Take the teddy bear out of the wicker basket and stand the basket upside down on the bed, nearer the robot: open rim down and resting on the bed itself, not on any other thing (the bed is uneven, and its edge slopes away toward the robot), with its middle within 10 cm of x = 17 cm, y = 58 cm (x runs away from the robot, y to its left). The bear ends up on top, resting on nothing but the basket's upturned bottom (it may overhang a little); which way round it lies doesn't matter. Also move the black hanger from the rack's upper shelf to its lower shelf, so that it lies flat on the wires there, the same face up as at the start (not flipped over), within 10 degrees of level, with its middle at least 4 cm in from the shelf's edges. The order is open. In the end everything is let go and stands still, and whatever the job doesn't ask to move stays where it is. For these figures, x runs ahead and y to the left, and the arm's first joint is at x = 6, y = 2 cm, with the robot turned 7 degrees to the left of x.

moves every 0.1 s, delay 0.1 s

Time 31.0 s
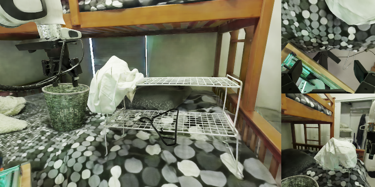C517 R423539399504600503596497472089e352457300

R467498547500500505500
R472499542500499505500
R473500545501499504500
R473501548502500504500
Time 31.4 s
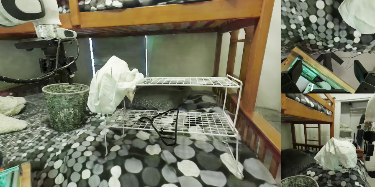C517 R416538408503600502596497472089e354455303

R471501553502500504500
R475502547502500504500
R474502549502500505500
R474503551502500505500
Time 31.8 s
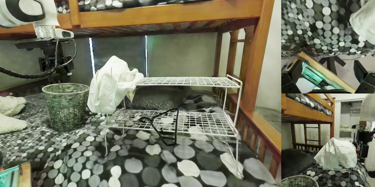C517 R410538418504600503596497471089e357452308

R471502555502500505500
R474503548502500504500
R473503550502500505500
R472503551502500505500
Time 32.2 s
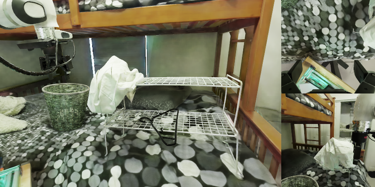C517 R404538429503600504595498470089e361450315

R470502555503500505500
R474502547502500504500
R474503548502500504500
R474503549501500503500
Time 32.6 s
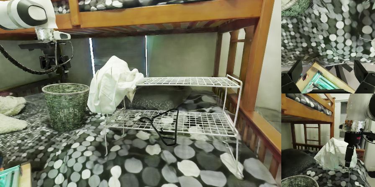C517 R397538440502600506595500470089e365448322

R473503553502499503500
R477503547501499503500
R477503548501499504500
R476503550501500504500
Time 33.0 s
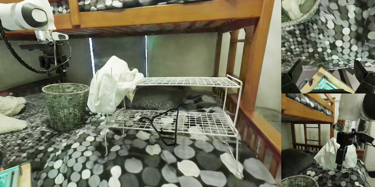C517 R391538450502600507595500469089e370447329

R473503554502500503500
R476503547502500504500
R475504548502500504500
R475503550501500504500
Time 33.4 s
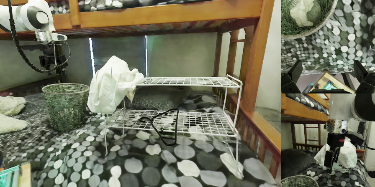C517 R385538461502600508595500469089e376447338

R472503554501500504500
R474503547501500505500
R472506548501500505500
R472508548501500505500
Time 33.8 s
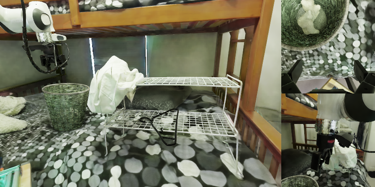C517 R380538472503599510595500468089e383449347

R469509552500500505500
R472508544500500505500
R474514544499500505500
R476519543498500505500
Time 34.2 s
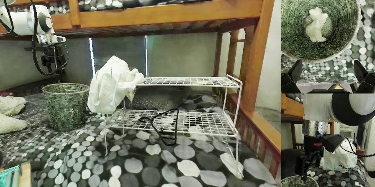C517 R374539483503599512595501468089e389453358

R476523544498500504500
R479522538498500504500
R482523535498500504500
R485522530498500504500
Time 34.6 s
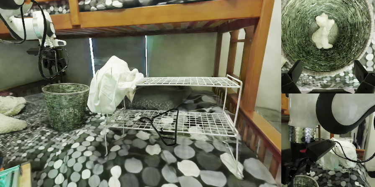C517 R370544493502599513595503467089e393459368

R487519526498500503500
R488517523498499503500
R489515519497499502500
R490513516497500502500
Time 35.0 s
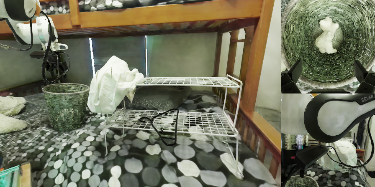C517 R368549499500599513595504468089e395464375

R491512514
R491511513
R491511512
R491511512
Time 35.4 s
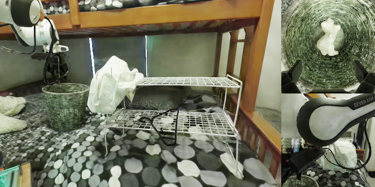C517 R367552502500599512594504467089e395467379

R492510510
R493508508
R494506506
R494505504
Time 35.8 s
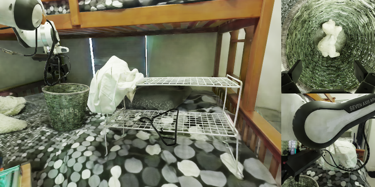C517 R366553504500599512594504467089e395468381

R495505503
R494505503
R495505503
R496503503
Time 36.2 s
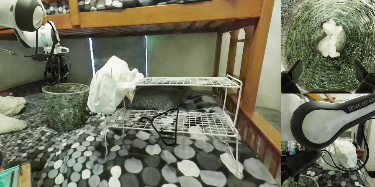C517 R365554505500599511594504467089e395469382

R498502502
hold
hold
R500498498
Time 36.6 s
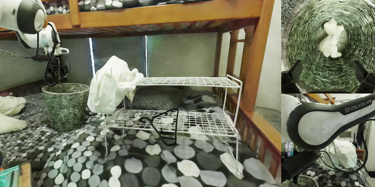C517 R365555506499599510594505467089e394471384

R500498498
R500499498
R500499498
R500499498
R500499498
R500499498
R503513497
R507528497
R510542497
R508539500
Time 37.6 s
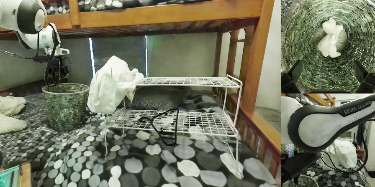C517 R366557505499600509594504467089e395471384

R504544502499498504500
R500546503496498506500
R498550504494497507500
R497540507495497507500
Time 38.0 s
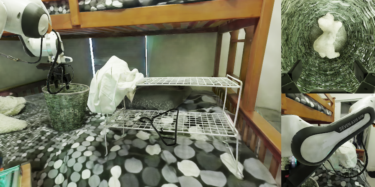C517 R367569503497600504594504466089e396474387

R496541509494497508500
R494542510493497509500
R494546508491497510500
R494538509492497508500
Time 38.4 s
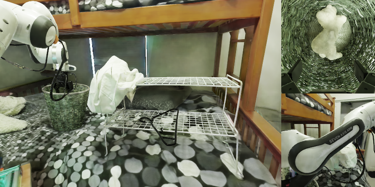C517 R367581503491600497594508467089e399482392

R494541510495497506500
R493543510498498504500
R492547509499498502500
R493537509
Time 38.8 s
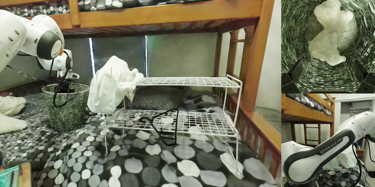C517 R366593503486598490594510467089e399491397

R496536511502498501500
R498533512503498501500
R501528512504498501500
R502527511504498501500
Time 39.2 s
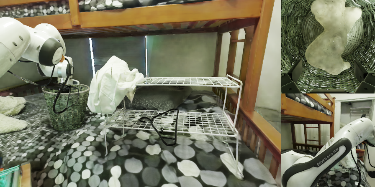C517 R364603502485598488594510467089e398496400

R502525511504498500500
R502527510504498500500
R501531509504498500500
R501533509504498500500
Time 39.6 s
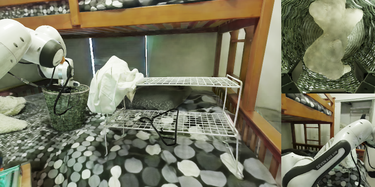C517 R364605503485598488594510467089e398498401

R501534509504498500500
R500537509504498501500
R500539509504498501500
R500542509504498501500
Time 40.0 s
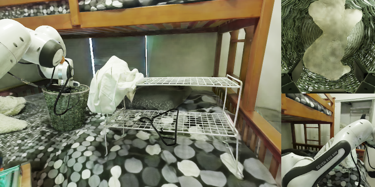C517 R365605503486598488594509467089e398498401

R500543509504498501500
R499543509504498501500
R499543509504498502500
R499543509504498502500
R499543509504498502500
R499543509504498502500
R499543509504498502500
R499543509504498502500
R499542509504498502500
R499542508504498502500
R499543508504498502500
R499543508504498502500
R499543508504498502500
R499542508504498502500
R500500500500500500500
hold
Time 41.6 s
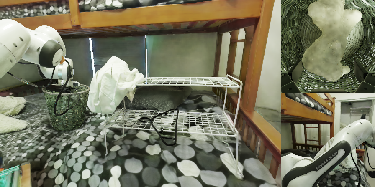C517 R365605503486598488594509467089e397498401

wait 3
R500495503500503500500
R500488506500505500500
R500487510501513500500
R500488512501520501500
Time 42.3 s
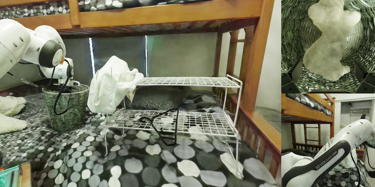C517 R365604504486598488593509465089e397498401

R501490512502524501500
R502493513503526500500
R503498513503525500500
R502502511503523499500
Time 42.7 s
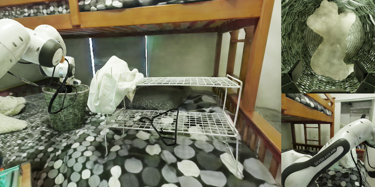C517 R365602507482598492583511445089e397498401

R501509507503516499500
R500515503502510499500
R500519501502506499500
R500521501502504500500
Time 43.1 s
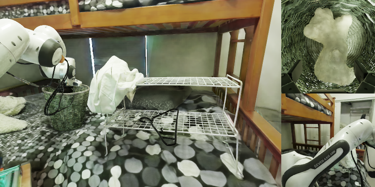C517 R365604509482598496574510434089e397498401

R499523502502503500500
R499523502
R498520502
R498518503
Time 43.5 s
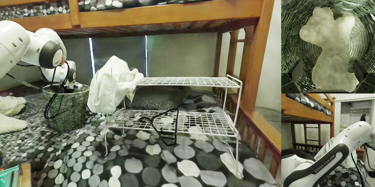C517 R366609509483598496573510433089e397500402

R498515503
R498514504
R498514504
R498515504
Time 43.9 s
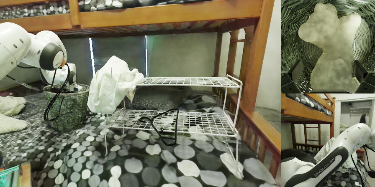C517 R366613508482598496573510433089e397501402

R498514505
R499511505
R499508505
R499506506
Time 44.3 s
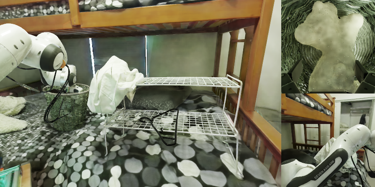C517 R366615508482598496573510433089e397502403

R499505506
R499505506
R499505504
R499504503
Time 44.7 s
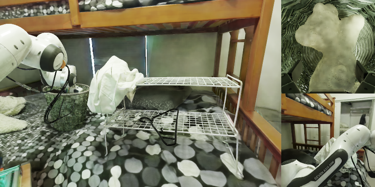C517 R366616509482598497573511432089e396503403

R499503502
R499502501
hold
hold
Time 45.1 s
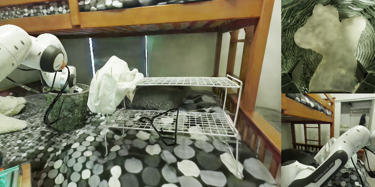C517 R365617509482598498572512432089e396503403

hold
hold
R501499500500500500460
R501499500500500500460
R501499500500500500460
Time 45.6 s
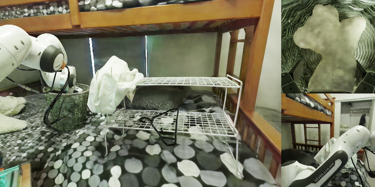C517 R365617510483598498572511432082e396503403

R500499500500500500460
R499499500500500501460
R499499499500500501460
R499500499500500501460
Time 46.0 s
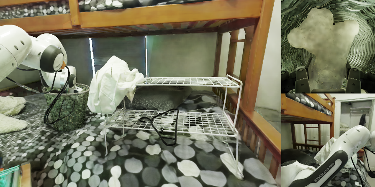C517 R366617510483598498572511432054e396503403

R499500499500500501460
R499500499500500501460
hold
hold
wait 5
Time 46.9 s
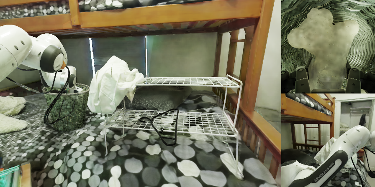C517 R366617510482598498572512432054e396503403

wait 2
R499492499
R499484499
R500474499
R502466498
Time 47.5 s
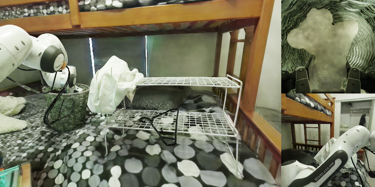C517 R365616510481598498572512432053e397503403

R505456497
R507448494
R508456492498499498490
R507467490497498497490
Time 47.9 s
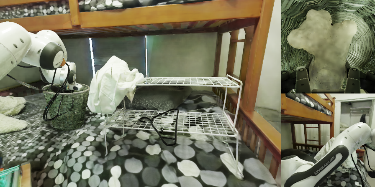C517 R364608512480598500571515431053e397500402

R507478489497498497490
R506484490497499498490
R506486491497499498490
R506485492498499498490
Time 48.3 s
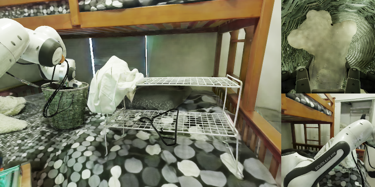C517 R365605511481598500572514432052e397497401

R506485494
R505488496
R504493497
R502499498
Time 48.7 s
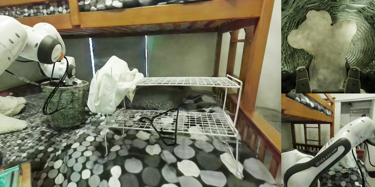C517 R366601509482598498572512432052e397495400

R501503499
R500505501
R499503502
R499502504
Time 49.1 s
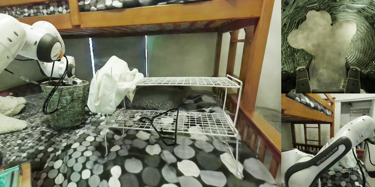C517 R367601508483598497572511432052e397494399

R498501504
R498501504
R498501504
R498501504
R499501504
R499501504
